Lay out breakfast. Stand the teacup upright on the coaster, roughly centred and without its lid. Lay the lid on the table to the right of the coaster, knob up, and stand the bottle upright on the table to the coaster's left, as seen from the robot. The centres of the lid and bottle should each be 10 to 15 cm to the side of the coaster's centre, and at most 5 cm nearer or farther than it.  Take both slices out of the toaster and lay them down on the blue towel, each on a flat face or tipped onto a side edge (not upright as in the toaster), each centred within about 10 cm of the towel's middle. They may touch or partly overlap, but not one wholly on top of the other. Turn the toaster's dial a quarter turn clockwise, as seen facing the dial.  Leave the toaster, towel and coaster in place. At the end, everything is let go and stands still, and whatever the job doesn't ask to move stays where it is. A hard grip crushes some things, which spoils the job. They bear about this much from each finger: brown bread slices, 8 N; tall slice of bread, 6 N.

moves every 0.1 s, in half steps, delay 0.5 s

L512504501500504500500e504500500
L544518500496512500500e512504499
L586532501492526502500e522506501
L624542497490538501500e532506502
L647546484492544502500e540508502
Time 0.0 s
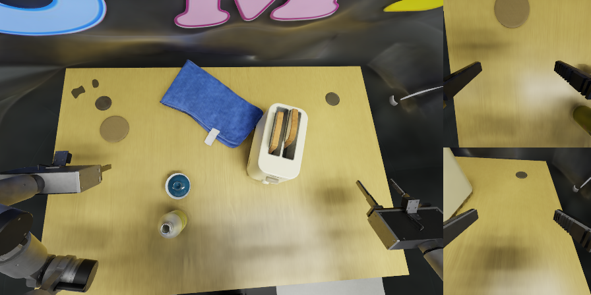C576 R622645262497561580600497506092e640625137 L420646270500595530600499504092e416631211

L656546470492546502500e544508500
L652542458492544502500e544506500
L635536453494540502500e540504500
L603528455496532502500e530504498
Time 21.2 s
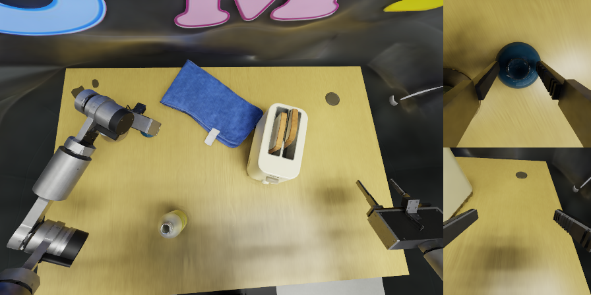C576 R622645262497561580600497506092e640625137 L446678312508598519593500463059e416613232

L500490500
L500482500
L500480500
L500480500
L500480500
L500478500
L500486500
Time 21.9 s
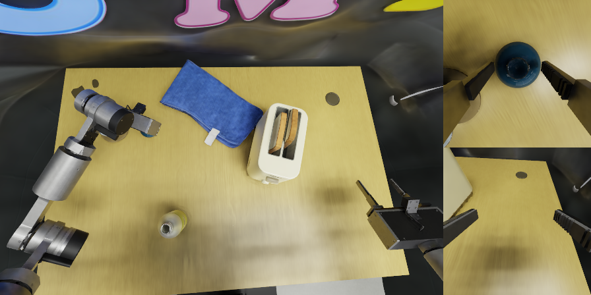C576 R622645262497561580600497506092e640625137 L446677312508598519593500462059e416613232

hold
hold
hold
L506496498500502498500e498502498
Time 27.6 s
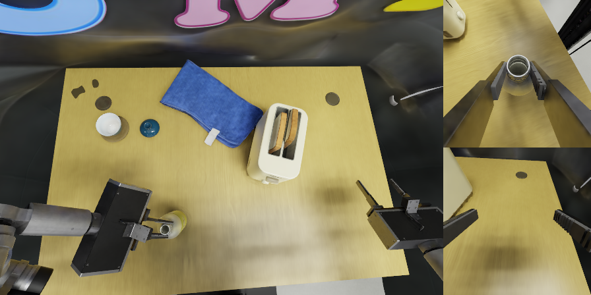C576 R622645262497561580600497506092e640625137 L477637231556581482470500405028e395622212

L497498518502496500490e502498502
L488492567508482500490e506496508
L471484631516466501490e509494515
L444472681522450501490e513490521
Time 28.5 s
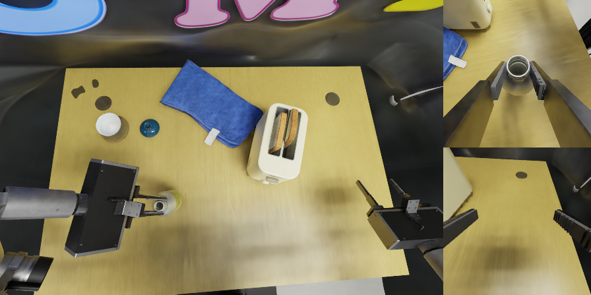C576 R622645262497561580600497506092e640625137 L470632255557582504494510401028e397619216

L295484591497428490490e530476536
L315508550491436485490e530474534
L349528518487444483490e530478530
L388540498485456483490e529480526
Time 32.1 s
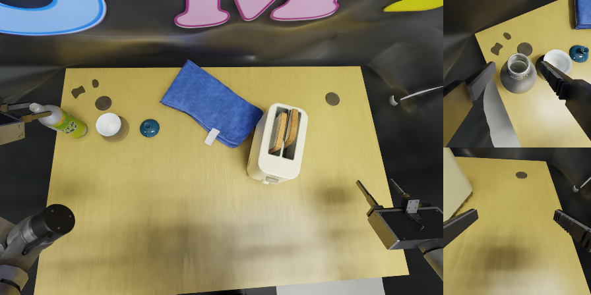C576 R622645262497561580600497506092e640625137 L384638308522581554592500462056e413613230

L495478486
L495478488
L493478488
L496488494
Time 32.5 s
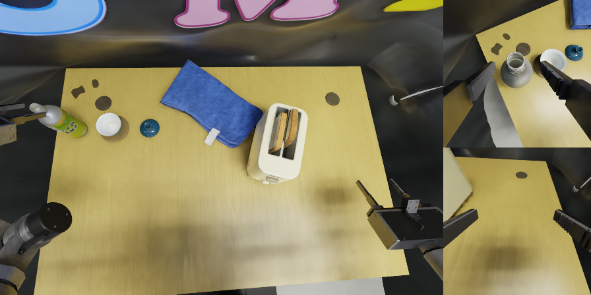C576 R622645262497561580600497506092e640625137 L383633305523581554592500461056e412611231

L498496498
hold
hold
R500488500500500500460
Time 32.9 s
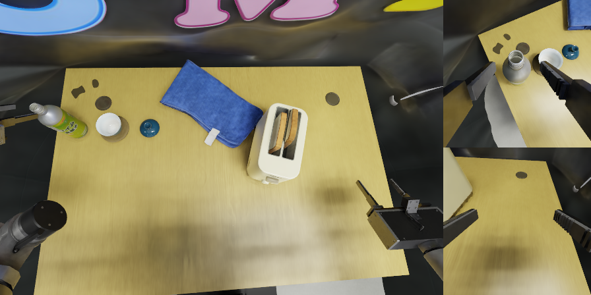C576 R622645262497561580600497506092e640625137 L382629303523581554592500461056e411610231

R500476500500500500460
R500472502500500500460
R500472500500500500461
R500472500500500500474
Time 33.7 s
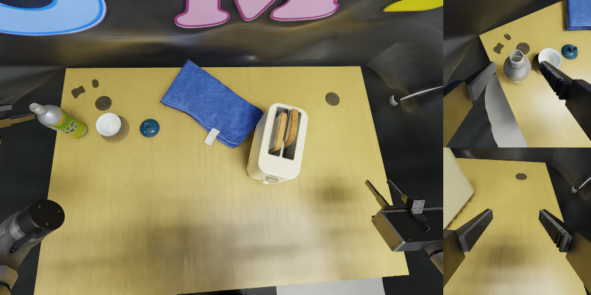C576 R621640261497561579600497506043e641628141 L382629302523581555592500461056e410610232

hold
hold
hold
R502502502e497506510
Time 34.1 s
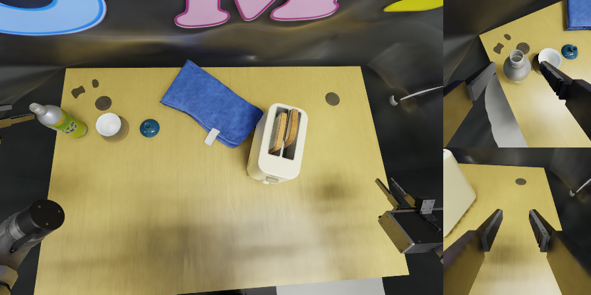C576 R621636262497561580600497506032e642630146 L382629302523581554592500461056e410610232

R502510508496504500500e485516521
R497520514494508502500e470530538
R491524522494512504500e453536548
R483528527492514506500e439540561
R470526532490514505500e428540576
R454522536490512505500e419536588
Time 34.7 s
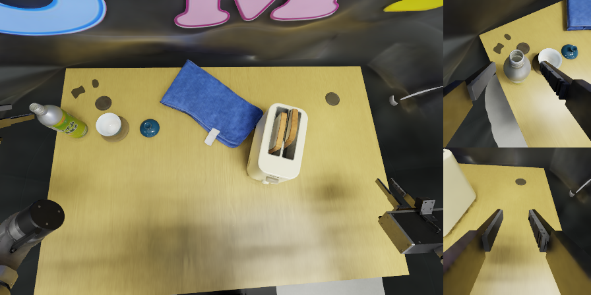C576 R622637262498561579600496505031e640631147 L382629302523581555592500461056e410610232

R440512539490510505500e413526596
R430498538490508505500e408516603
R422482538492508504500e408504607
R418468536494506502500e408492605
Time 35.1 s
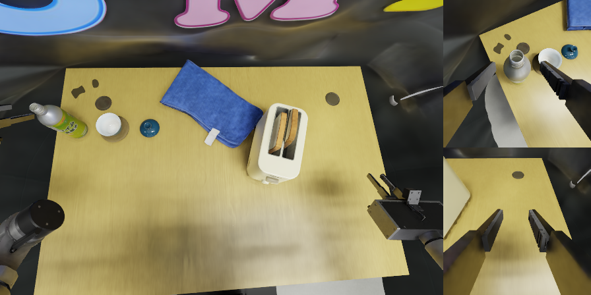C576 R618643267504566575600499496031e629638160 L382629302523581555592500461056e410610232

R418454528496504500500e413480602
R423442520498504500500e417472594
R429438514498504500500e426466582
R439440509500504498500e436464569
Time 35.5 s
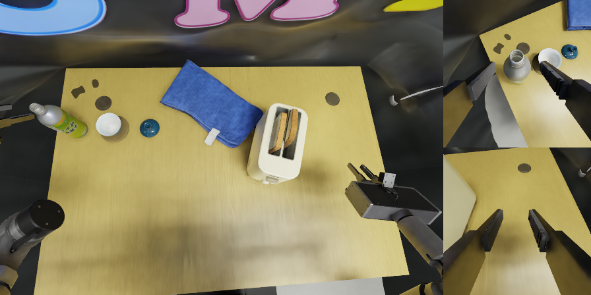C576 R605643275507572569599502489031e611642180 L382629302523581555592500461056e410610232

R452446503502504498500e449468551
R464458498e464474534
R480474499502502500500e479484519
R492490500e494494506
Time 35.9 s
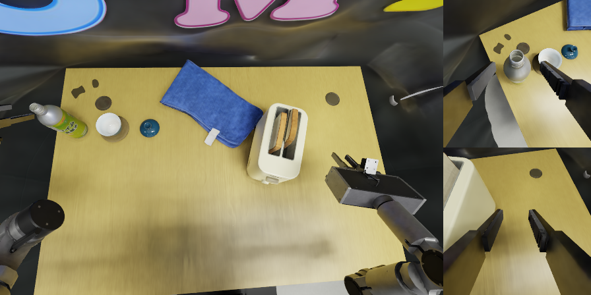C576 R589633279509574566599501486031e595637198 L382629302523581555592500461056e410610232

hold
hold
hold
hold
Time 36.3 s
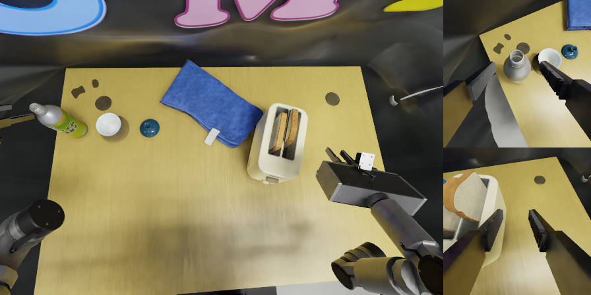C576 R581624279511573567599500484031e586632207 L382629302523581555592500461056e410610232

R492502504e496498500
R466506508496502502500e480492501
R435510515494504504500e462482500
R411512517494506504500e450476497
R399512513494506502500e444470495
R395506508e444468493
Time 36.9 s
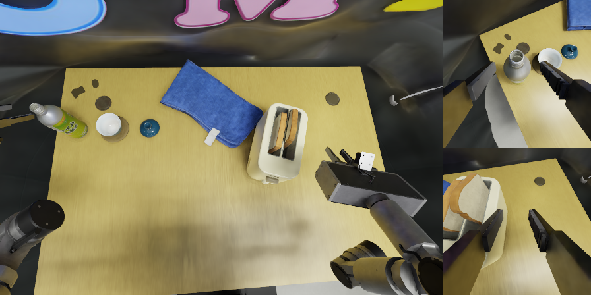C576 R580624279511573567599500483031e584631208 L382629302523581555592500461056e410610232

R402500505500502498500e448470491
R422498502e458474492
R454498500500502498500e474482495
R482500499e490492499
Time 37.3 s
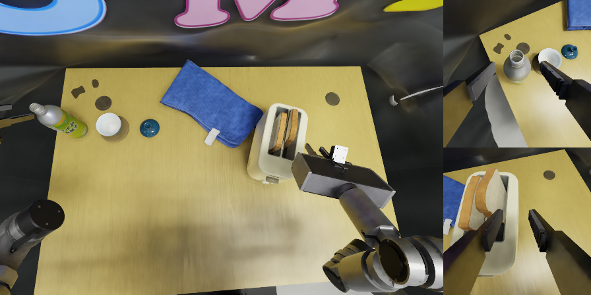C576 R564627282513577562598501478031e576627207 L382629302523581555592500461056e410610232

R496500500
hold
hold
hold
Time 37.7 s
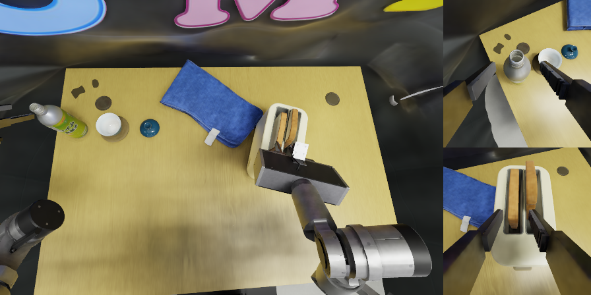C576 R548628283515577562597500477031e568622206 L382629302523581555592500461056e410610232

R504508504
R506518508
R506522508502500502500
R506524508e526516509
R505524510e525514515
R507522512
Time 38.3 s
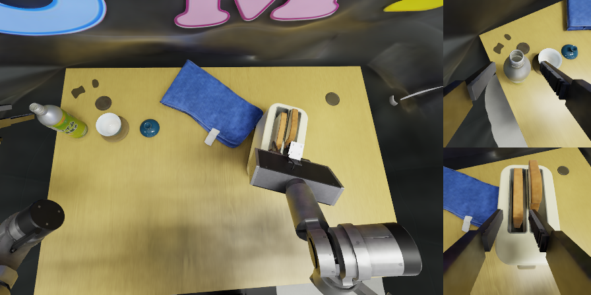C576 R547627283515577562597500477031e568622206 L382629302523581555592500461056e410610232

R503522510
R503522510
R501518510
R502514508
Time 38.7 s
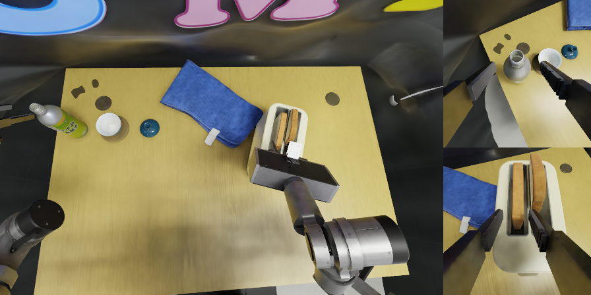C576 R548632285514577563597501476031e571624206 L382629302523581555592500461056e410610232

R502508504500500500495
R502504500500500500495e508502508
R500502500500500500495e506500508
R500500500500500500495
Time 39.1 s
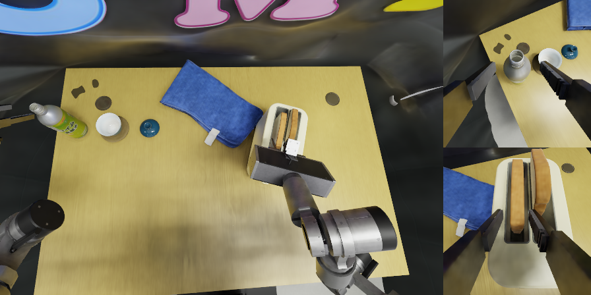C576 R549636287514576563597501477031e574626206 L382629302523581555592500461056e410610232

R500498500500500500495
R500500500500500500495
R500500500500500500495
R500500500500500500495
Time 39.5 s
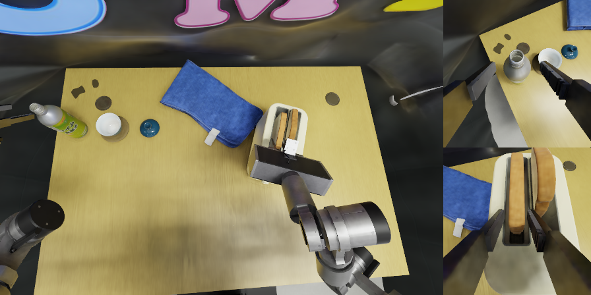C576 R549638288514577563597501476027e575627206 L382629302523581555592500461056e410610232

R500500500500500500495
R500500500500500500495
hold
hold
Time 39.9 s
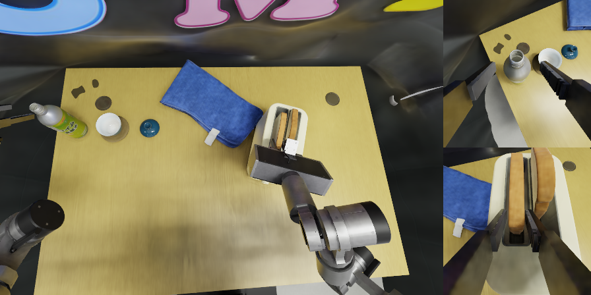C576 R549638288514577563597501476021e575627207 L382629302523581555592500461056e410610232

hold
hold
R500498500500500500495
R500494500500500500495
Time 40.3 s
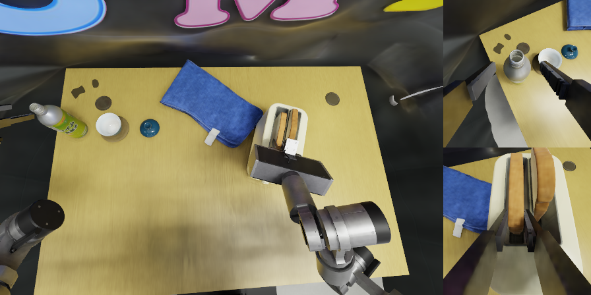C576 R549638288514577563597501476016e575627207 L382629302523581555592500461056e410610232

R500484500500500500495
R500476500500500500509
R500474500
R500474500
R500474500
R500472500e499486526
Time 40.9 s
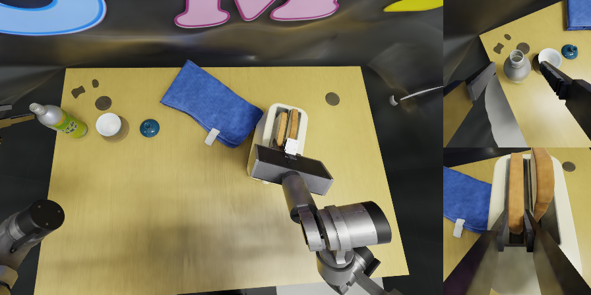C576 R549637288515577563597501476015e574626208 L382629302523581555592500461056e410610232

R500472500e500484530
R500474502
R500474500
R500474500
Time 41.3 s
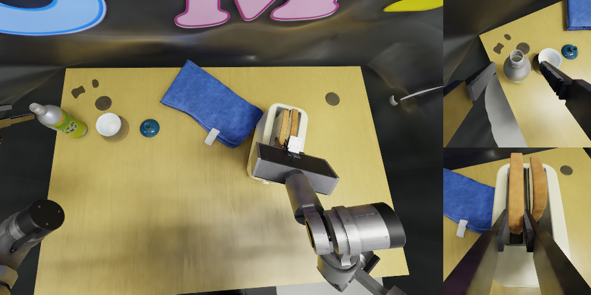C576 R549632288514577562597501477015e573624211 L382629302523581555592500461056e410610232

R500472500
R500472500
R500474500e501482528
R500474500e502480530
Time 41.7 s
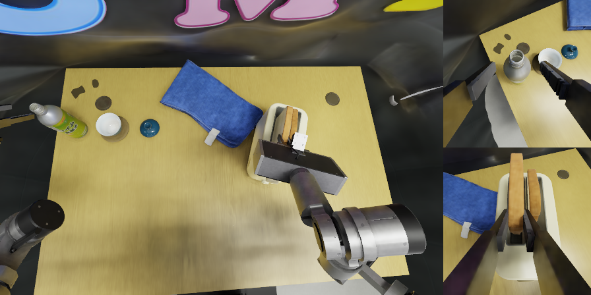C576 R549625288515577563597501477015e572620215 L382629302523581555592500461056e410610232

R498472502
R500474502
R500484500
R500494500
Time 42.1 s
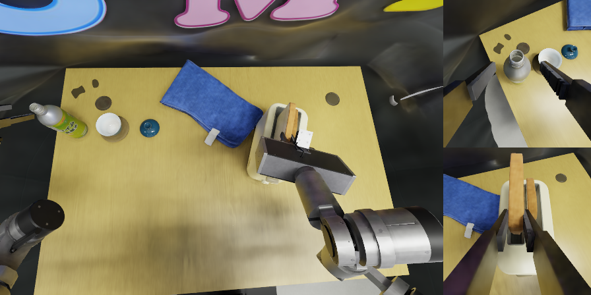C576 R549620287514577562597501476015e571617218 L382629302523581555592500461056e410610232

R500500500
hold
hold
R496500502500498498500e498498500
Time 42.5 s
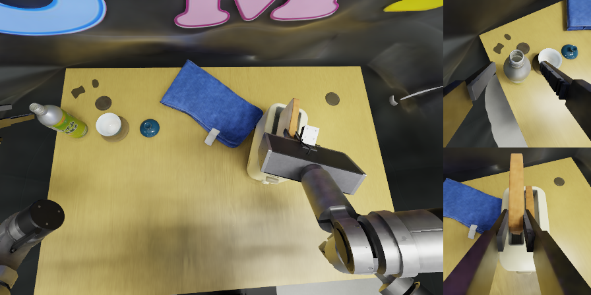C576 R549616288514576563597501477015e570615222 L382629302523581555592500461056e410610232

R487498513504492492500e500498502
R474496529509482484500e502500504
R460496542511472477500e502500504
R445496553514466469500e504498506
R431500558516460463500e504498508
R417508560518454459500e506500508
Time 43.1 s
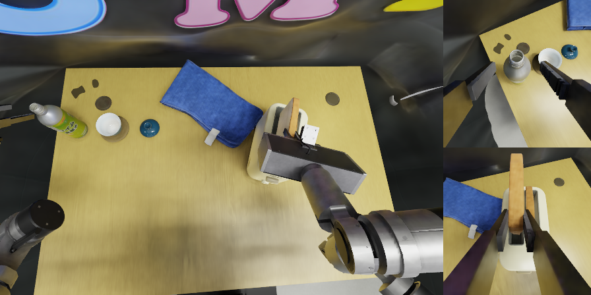C576 R549615289515575564598499479015e570614222 L382629302523581555592500461056e410610232

R409518559518452457500e508502508
R403530559519450453500e509500511
R399542555519448451500e509500513
R401554549517448449500e509500513
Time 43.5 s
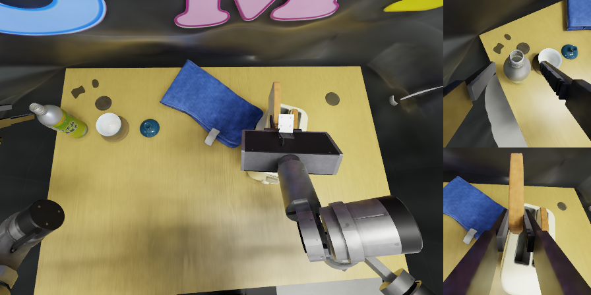C576 R537614299513565575598478502015e571614223 L382629302523581555592500461056e410610232

R410566543515448451500e509500513
R420574540515450453500e511500513
R434582537515454453500e509498513
R448584533512458457500e507498512
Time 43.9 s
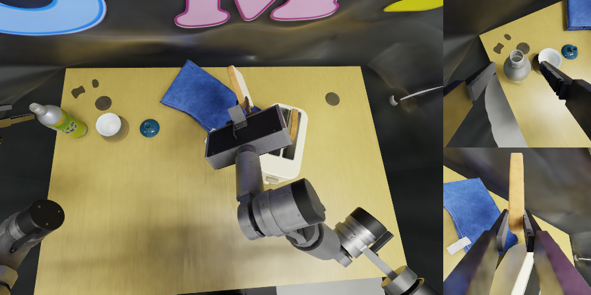C576 R516620312502551586577445531015e572614225 L382629302523581555592500461056e410610232

R462580532512464461500e507496510
R476576529510468464500e507496510
R487568525510472468500e507498510
R495556524507476474500e508498508
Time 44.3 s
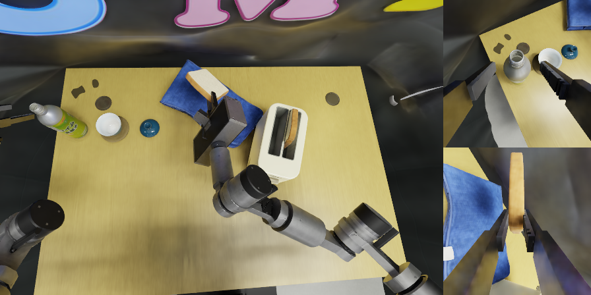C576 R498636320486543589537418545015e574614228 L382629302523581555592500461056e410610232

R499544520507482480500e506498506
R503532516505488486500e504498504
R502518508502492492500e502500502
R500506504e502500502
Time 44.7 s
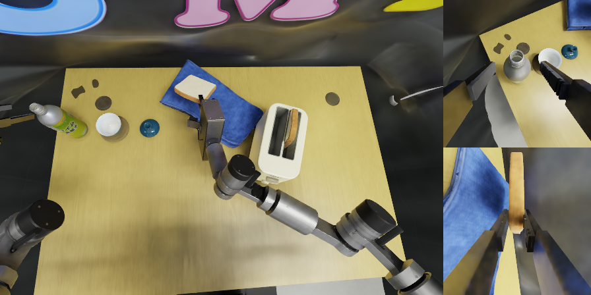C576 R492652326475541588503410543015e576613230 L382629302523581555592500461056e410610232

hold
hold
hold
hold
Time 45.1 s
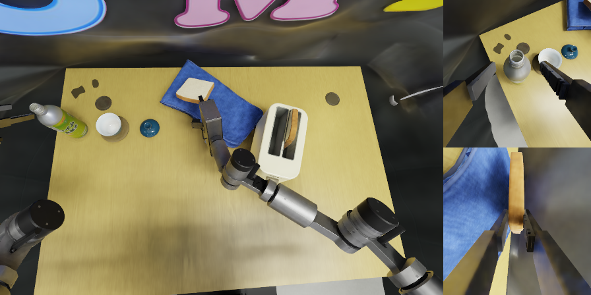C576 R493659330472541587488409539015e577613231 L382629302523581555592500461056e410610232

R500508500
R500516500
R500518498
R500516500e485510477
R498508500500500500527e487508479
R500504498498500500527
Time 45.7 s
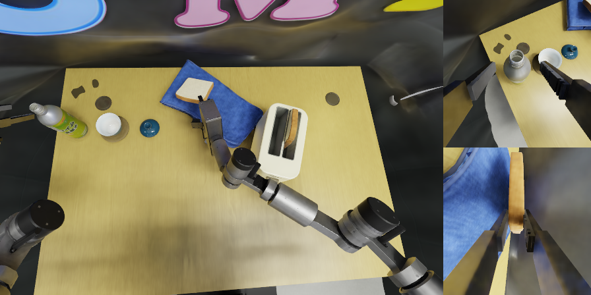C576 R492660330471541587488409539015e577613231 L382629302523581555592500461056e410610232

R500500498500500500518
R500500500500500500505
hold
hold
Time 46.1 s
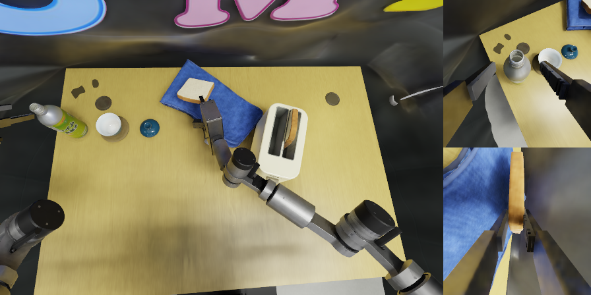C576 R493663331471540587488408538024e576614229 L382629302523581555592500461056e410610232

hold
R505500490
R507498480
R507500476
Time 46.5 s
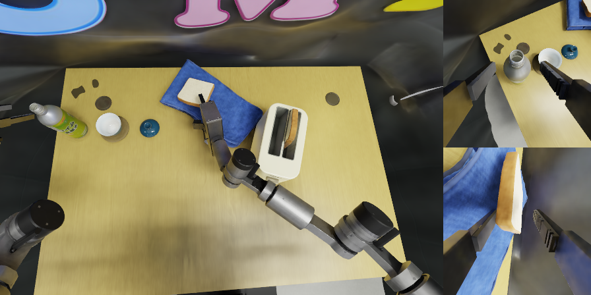C576 R493663331472541587487409539042e576615228 L382629302523581555592500461056e410610232

R509500478e509528472
R507500488e499522472
R505502488
R505500484
R505500484
R507498484
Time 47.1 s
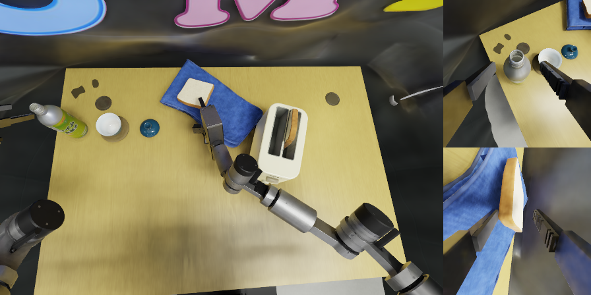C576 R494662326471541587487409539042e578618226 L382629302523581555592500461056e410609232

R505492482
R505484488
R502478494
R502478498500500500495e498502494
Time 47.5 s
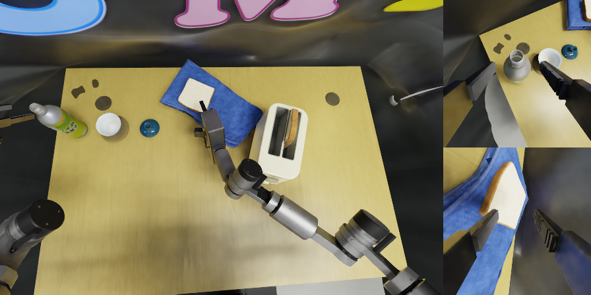C576 R494662323471541586488409539042e580622223 L382629302523581555592500461056e410609232

R500478500500500500495e498502496
R500488498500500500495
R500496500500500500495
R500500500500500500495
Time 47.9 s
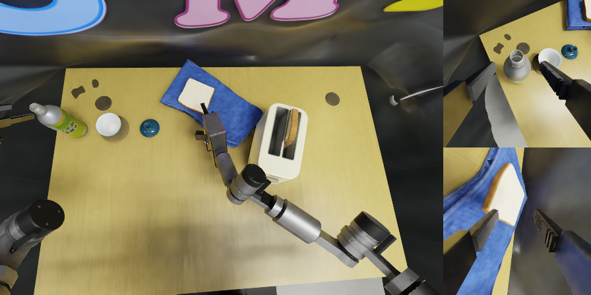C576 R495659321471541587487409538042e581623221 L382629302523581555592500461056e410609232

R500500500500500500495
hold
hold
hold
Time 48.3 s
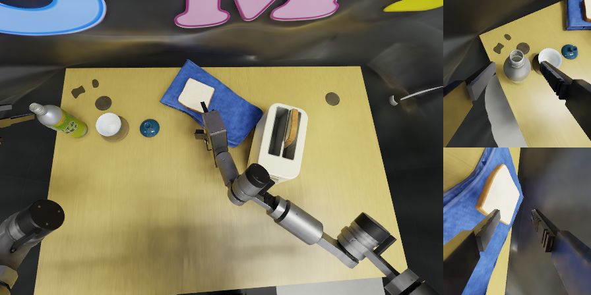C576 R495656320471540587487409538036e582624221 L382629302523581555592500461056e410609232

hold
R502494500500504502500e496498500
R508478500497512510500e492498496
R520454497493522522500e488498491
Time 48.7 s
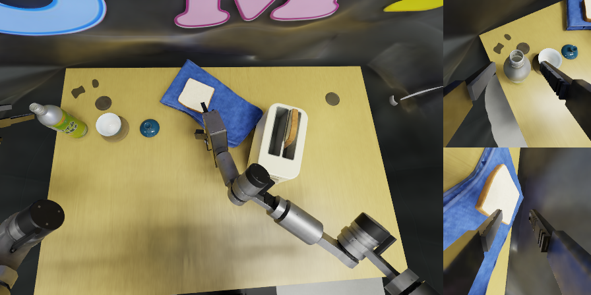C576 R495656320471540587487409538032e581624221 L382629302523581555592500461056e410609232

R534432496490532534500e487498487
R552422495488542541500e481498485
R573418490485550547500e477496483
R593420481483558555500e477494483
R612428472481566559500e475492483
R622442462481570561500e473492481
